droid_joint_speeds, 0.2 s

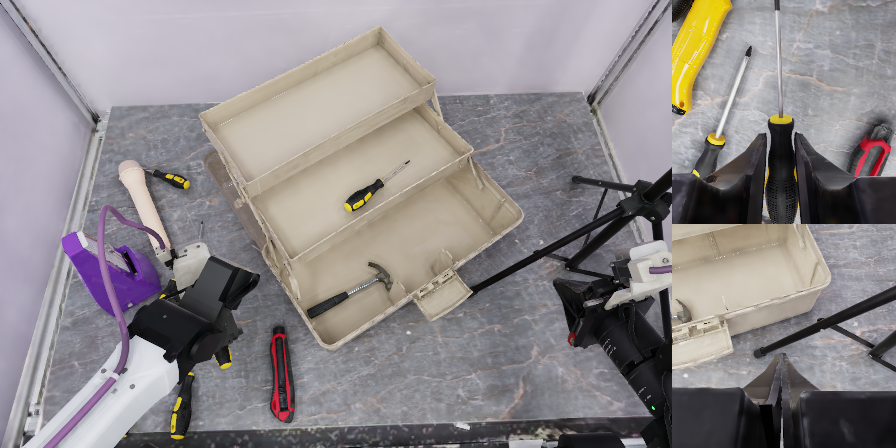R joints 0 28 40 -31 -12 -4, 229 -265 246, 92 22 -31, 23 -97 0, 0. L joints -28 71 46 -47 -25 -44, 230 240 89, 45 24 -86, 36 -93 -7, 18. Camera 28 37 842, 45 0 -89, -3 -100 -1

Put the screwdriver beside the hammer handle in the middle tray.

[0.00, 0.00, 0.00, 0.00, 0.00, 0.00, 1.00, -0.28, -0.02, 0.50, -0.41, -0.20, 0.49, 1.00]
